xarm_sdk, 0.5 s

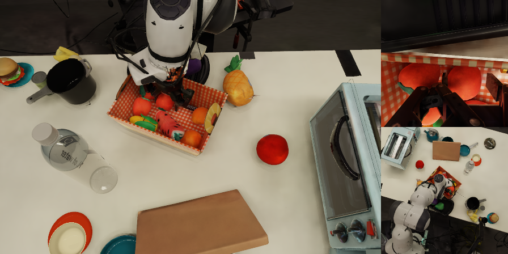R 424 -292 28, -9 -10 -99, 69 71 -13, 59. Camera 806 -366 631, -42 16 -89, 38 92 -2
arm.set_servo_cartesian([424.5, -291.9, 28.1, -172.4, 0.2, 136.0])
arm.set_gripper_position(574)

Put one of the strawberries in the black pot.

arm.set_servo_cartesian([423.0, -290.7, 30.3, -172.5, 0.2, 135.9])
arm.set_gripper_position(160)
